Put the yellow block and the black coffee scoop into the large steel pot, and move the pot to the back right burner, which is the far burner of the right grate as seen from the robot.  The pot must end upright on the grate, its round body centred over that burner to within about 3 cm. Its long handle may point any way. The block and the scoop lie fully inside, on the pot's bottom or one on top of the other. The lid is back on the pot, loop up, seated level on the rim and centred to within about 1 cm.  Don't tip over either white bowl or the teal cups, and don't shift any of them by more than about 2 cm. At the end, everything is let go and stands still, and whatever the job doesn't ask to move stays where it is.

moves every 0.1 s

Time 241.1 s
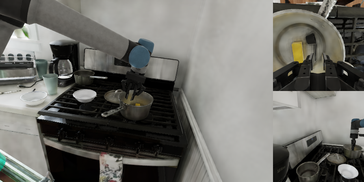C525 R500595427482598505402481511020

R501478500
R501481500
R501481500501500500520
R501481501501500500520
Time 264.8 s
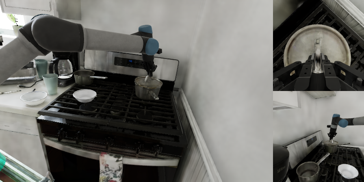C525 R531579485524595519562500422012

R500506500
R500504500
R499504500
R499503500500499500538
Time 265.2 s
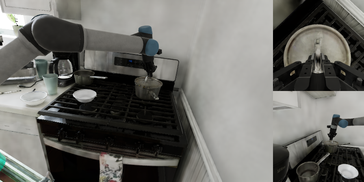C525 R531580485524595519562500422012

R500502500500499500538
R500500500500499500538
R500500500500500500528
R500495499500500500516
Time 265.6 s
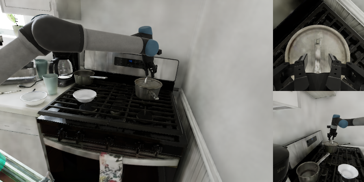C525 R531580485524595520563500422048

R500488500
R500483500
R500487500
R499487500500500500535
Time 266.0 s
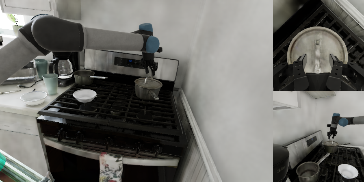C525 R531577485524595519563500422050

R499484500500500500535
R500485500500500500534
R500491500500500500522
R500496500500500499510
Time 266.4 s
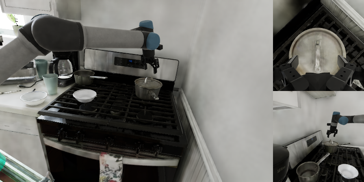C525 R531573485524595519562500422085

R500498500
R500498500
R499497501
R499498500
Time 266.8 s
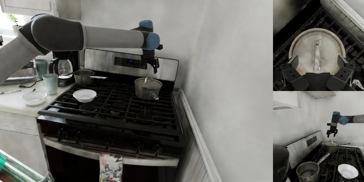C525 R531573485524595519562500422085

hold
hold
hold
hold
R496495497
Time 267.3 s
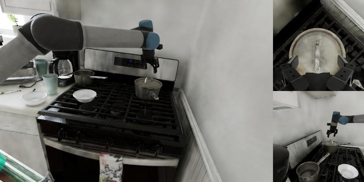C525 R531572484524595519562500422085

R487483487
R474469473
R463460461
R457461457
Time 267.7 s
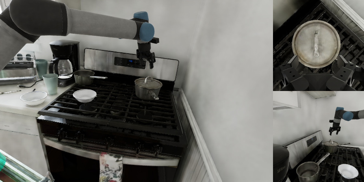C525 R521562475524595519563500422085

R459468460
R471480471
R487491486
R498499496
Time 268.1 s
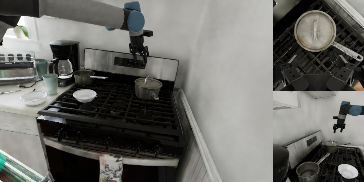C525 R511555466525595519563500422085

hold
R500502499
hold
hold
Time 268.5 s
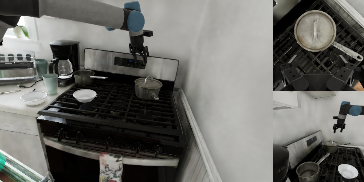C525 R511555466525595519563500422085

hold
hold
hold
hold
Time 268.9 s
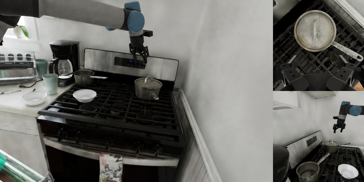C525 R511555465525595519562500422085

hold
hold
hold
hold
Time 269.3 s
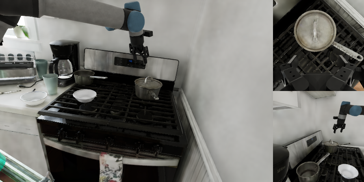C525 R511555465525595519562500422085

done
